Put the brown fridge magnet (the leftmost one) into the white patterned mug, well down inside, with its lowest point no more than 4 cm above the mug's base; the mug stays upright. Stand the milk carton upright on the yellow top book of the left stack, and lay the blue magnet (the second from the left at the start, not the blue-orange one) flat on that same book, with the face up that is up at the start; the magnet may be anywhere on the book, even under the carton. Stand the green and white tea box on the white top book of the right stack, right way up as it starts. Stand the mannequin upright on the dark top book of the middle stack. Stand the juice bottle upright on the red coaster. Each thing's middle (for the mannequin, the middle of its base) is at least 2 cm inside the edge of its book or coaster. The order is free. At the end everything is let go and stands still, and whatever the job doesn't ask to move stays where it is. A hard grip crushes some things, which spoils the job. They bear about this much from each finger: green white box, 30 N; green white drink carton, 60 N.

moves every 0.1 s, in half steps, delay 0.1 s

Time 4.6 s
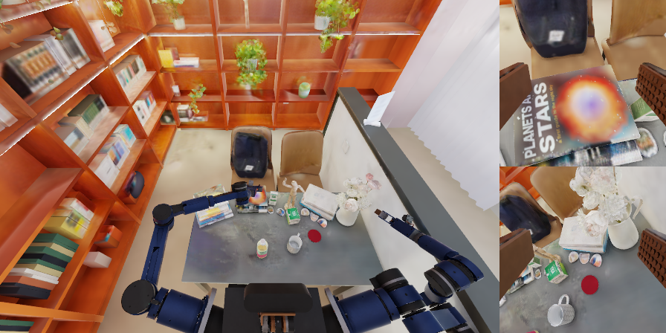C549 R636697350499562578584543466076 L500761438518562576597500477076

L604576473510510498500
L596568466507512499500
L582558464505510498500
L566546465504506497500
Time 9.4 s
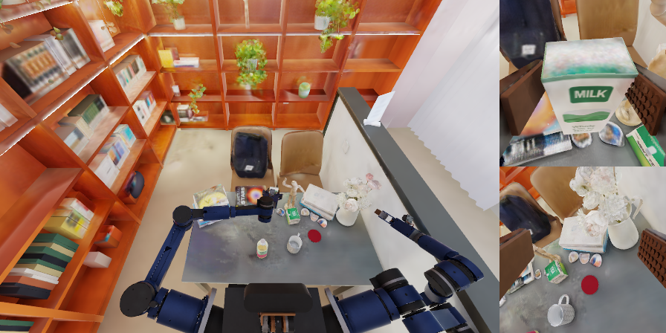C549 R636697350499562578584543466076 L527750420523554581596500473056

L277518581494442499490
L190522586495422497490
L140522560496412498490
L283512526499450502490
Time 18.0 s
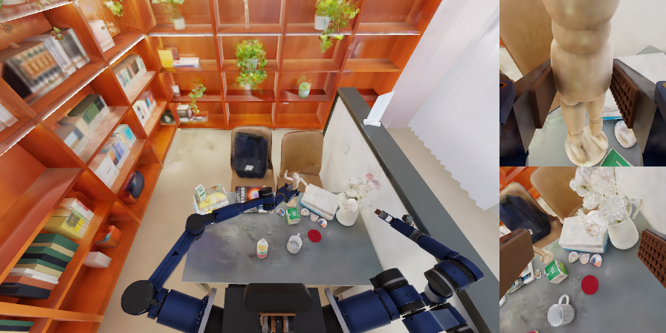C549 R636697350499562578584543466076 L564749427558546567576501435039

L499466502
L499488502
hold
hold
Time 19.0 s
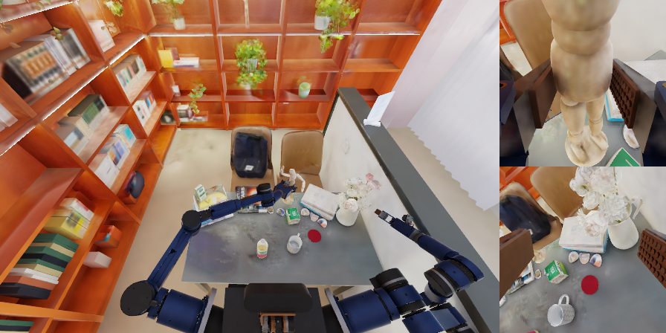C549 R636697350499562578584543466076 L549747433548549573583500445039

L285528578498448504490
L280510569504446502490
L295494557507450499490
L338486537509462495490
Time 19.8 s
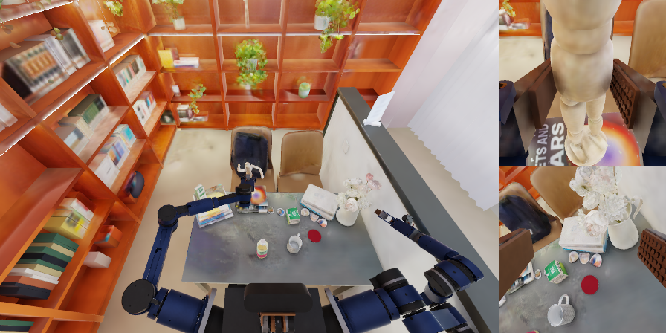C549 R636697350499562578584543466076 L490749451507545589600501492039

hold
hold
L500512500
L500524500
L501522498
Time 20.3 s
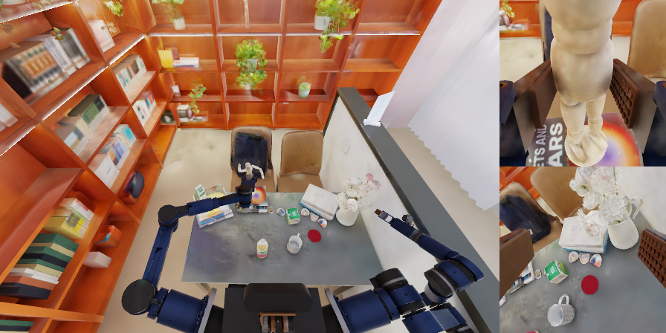C549 R636697350499562578584543466076 L491750451507545589600500492039

L500522500
L500526500
L501518498
L500512500
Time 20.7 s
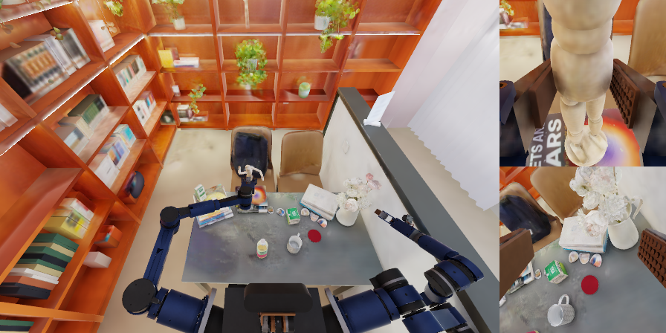C549 R636697350499562578584543466076 L491755450507545589600501492039

L500506500500500500530
L500502500500500500530
L500500500500500500523
L500500500500500500506
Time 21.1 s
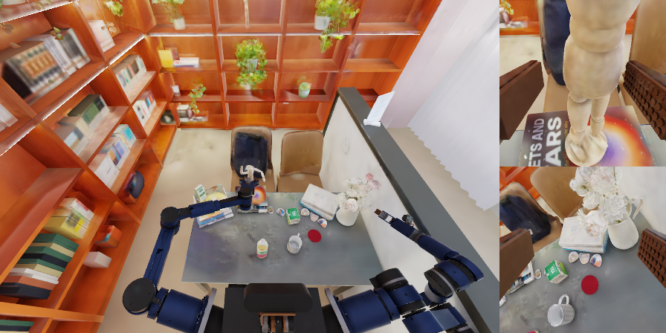C549 R636697350499562578584543466076 L491756450507545589600501492065

hold
hold
hold
L498490481
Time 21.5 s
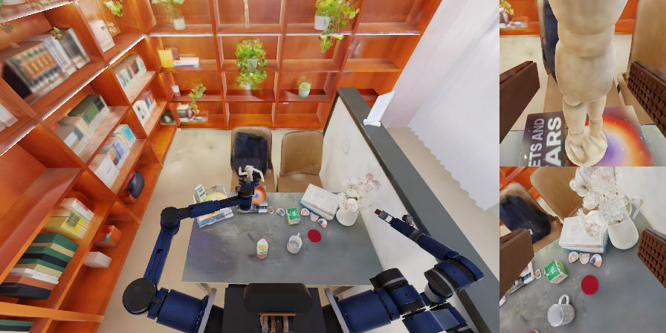C549 R636697350499562578584543466076 L491756450507545589600501492067

L496478462
L497468447
L496462438
L496458434
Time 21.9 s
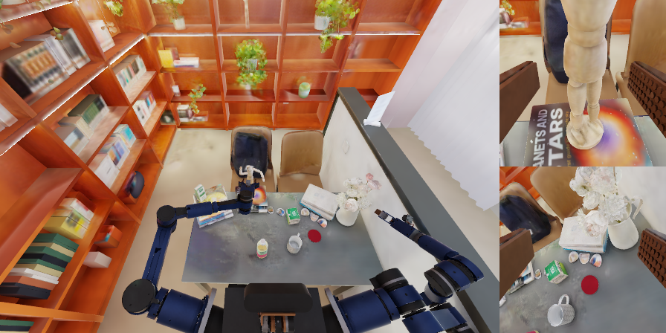C549 R636697350499562578584543466076 L491751441507545589600501492067

L495456433
L494450424500500500492
L495444413500500500492
L495442409500502500484
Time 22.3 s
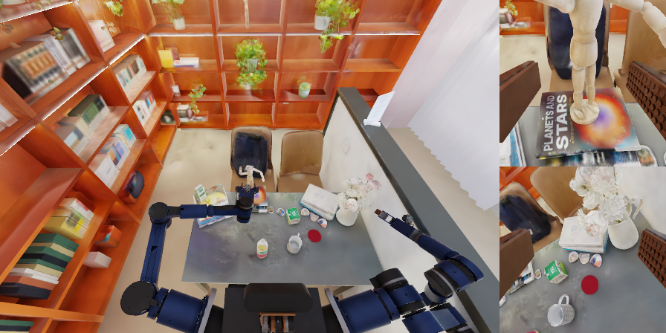C549 R636697350499562578584543466076 L489742425507545589600501492063

L493442408500502500487
L492442410500500500484
L494442411500500500489
L496442411502502501485
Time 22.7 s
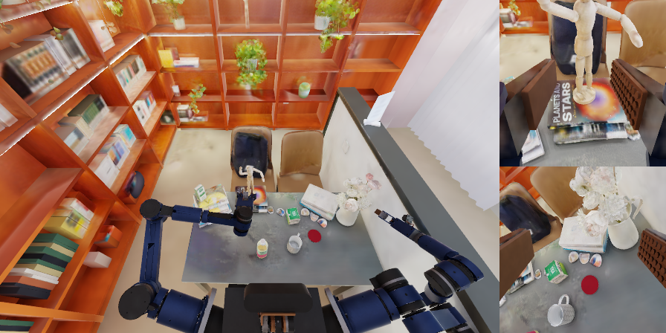C549 R636697350499562578584543466076 L487730405507546589600500492041

L495444413502502501490
L498454430501500498491
L498464448
L499480475
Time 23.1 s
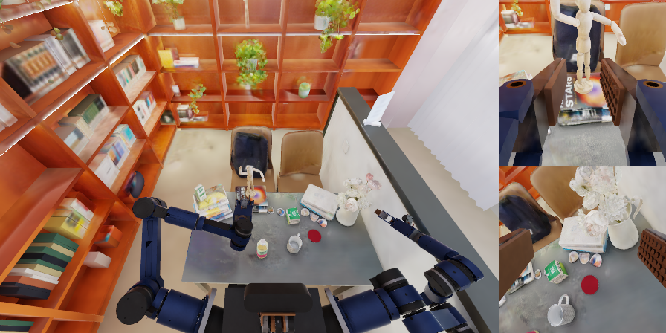C549 R636697350499562578584543466076 L486720389507545589600500492026

L501494494
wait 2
R496504500499498502500
R480514504496494505500
R463528507491490509500
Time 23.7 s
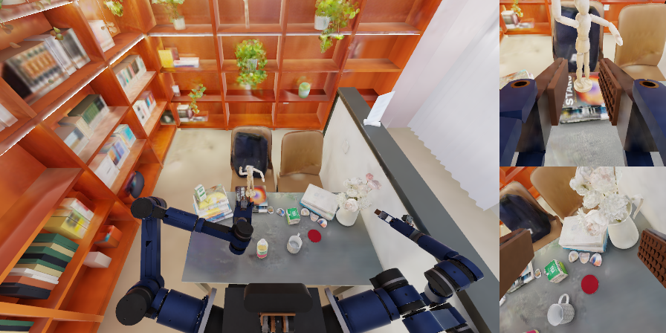C549 R635697350498563578584543467076 L486718387507545589600500492025

R449540504487486514500
R435550502483484521500
R423554498482486529500
R419554492478488536500
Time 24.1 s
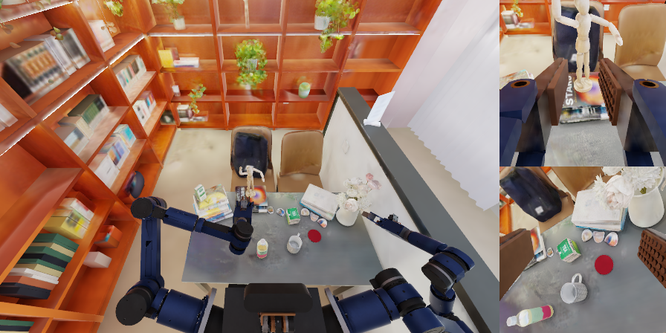C549 R622706351481569570581551472076 L486718387507545589600500492025

R419550488477490542500
R424540488478496545500
R433528492478504550500
R445516498479512552500
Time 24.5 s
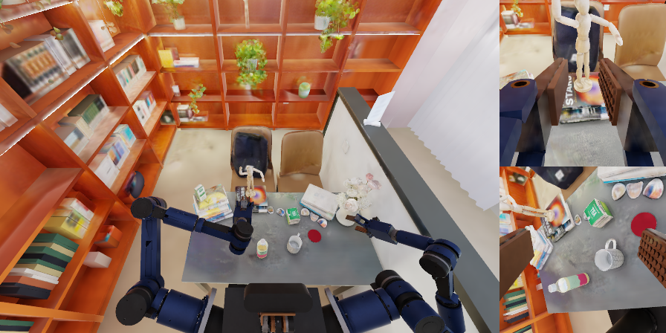C549 R602714349451566557559573466076 L486718387507545589600500492025

R466508506480520550500
R486502515484524548500
R503496521486528542500
R519496525487530536500
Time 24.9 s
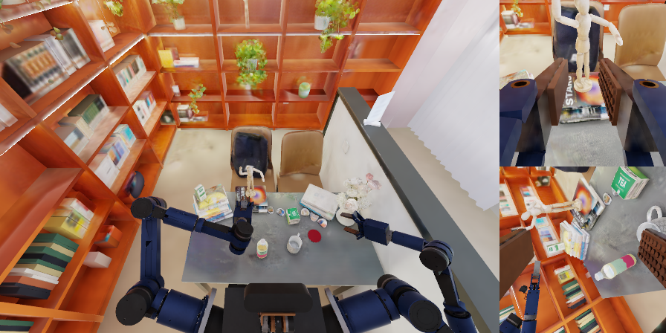C549 R597714352440554559528583452076 L486718387507545589600500492025

R528496529490530531500
R533500525491526524500
R530502517494520517500
R520502510498512508500
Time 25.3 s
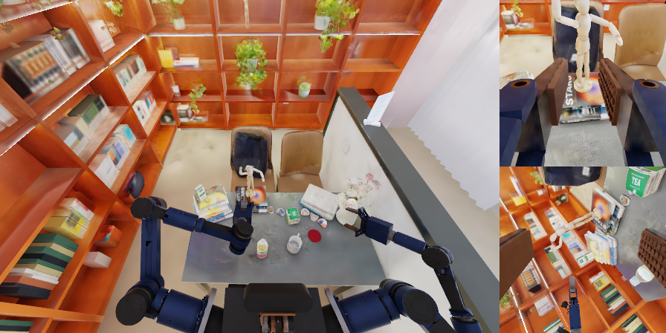C549 R603713358442545568499583444076 L486718387507545589600500492025

R507502503
hold
hold
hold
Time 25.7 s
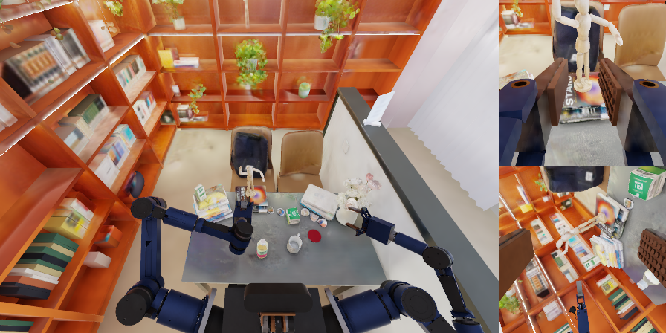C549 R605713359443544570495583444076 L486718387507545589600500492025

hold
R502500501
R504506502497498496500
R505514503495496491500
R507520503496492489500
R509526504495490487500
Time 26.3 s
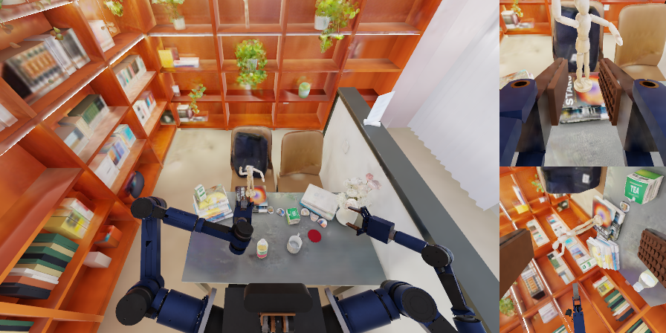C549 R606715359444548567501582442076 L486718387507545589600500492025

R513532506492490480500
R514534509493486479500
R512536512493482477500
R515544516491482473500
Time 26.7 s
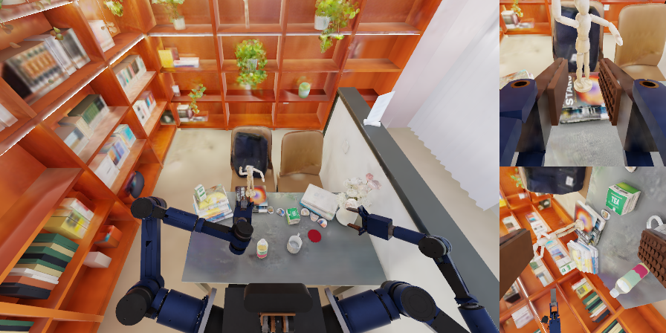C549 R609721361446558561516578440076 L486718387507545589600500492025

R512544521492480471500
R509546527492478470500
R508546530491476467500
R503548535491474467500
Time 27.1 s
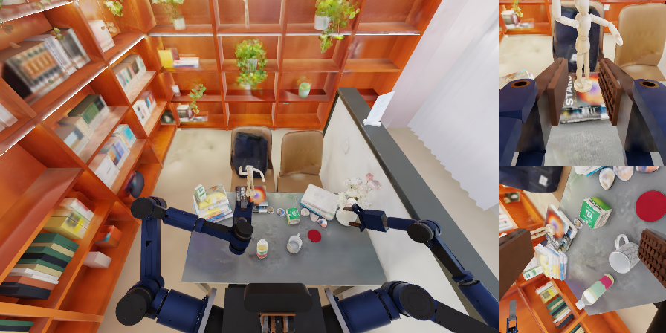C549 R612730366452573549542568440076 L486718387507545589600500492025

R498548541493472468500
R491550542495472469500
R483550545495472469500
R475552548495470469500
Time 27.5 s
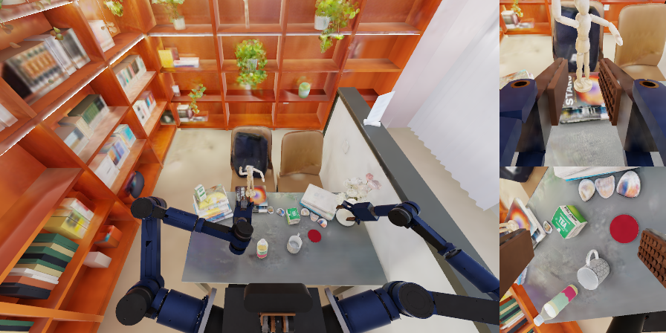C549 R612741375463585537567552448076 L486718387507545589600500492025

R467552551497468470500
R457554548499468470500
R447554545498468472500
R440554542499468475500
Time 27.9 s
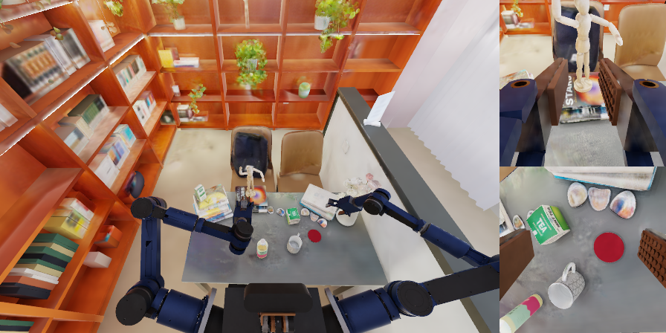C549 R605751386476593529587534465076 L486718387507545589600500492025

R433554539501470476500
R426554533501470479500
R421552526501470480500
R422552520502472481500
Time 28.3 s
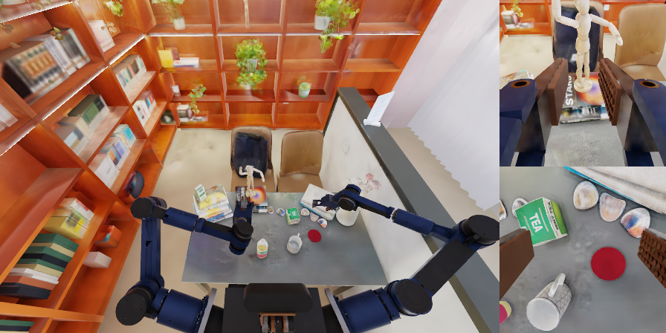C549 R589763395488596526598516488076 L486718387507545589600500492025

R420548515503474484500
R422544509502476486500
R427540505503478490500
R433536501502480492500
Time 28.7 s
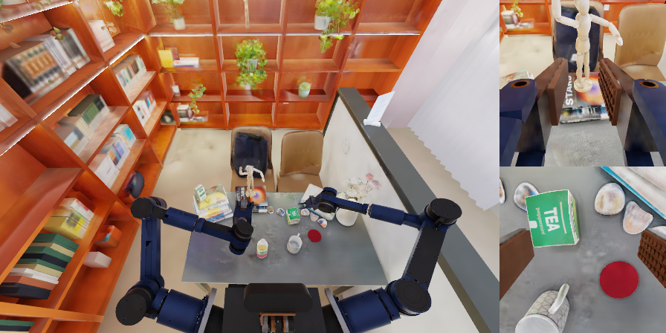C549 R576772398493596527600506504076 L486718387507545589600500492025

R445530498502484492500
R455522496501488494500
R466516497502492496500
R479510499
